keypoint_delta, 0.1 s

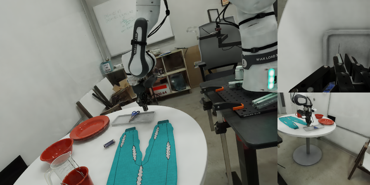R -80 387 881, 0 100 -1, -36 -1 -93, 12. Camera 439, -10 30 95, 95 30 0

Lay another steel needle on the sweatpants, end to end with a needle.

R499523501498500496502500505
